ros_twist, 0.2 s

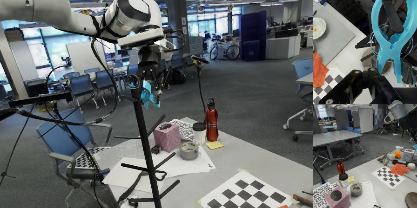R 551 42 448, -40 -42 -82, -65 76 -7, 39. Camera 282 -423 617, 50 80 -32, 81 -56 -15

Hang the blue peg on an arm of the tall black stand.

twist: {linear: {x: -0.008, y: -0.004, z: 0.009}, angular: {x: 0.00, y: 0.00, z: 0.00}}
gripper: {position: 0.080}
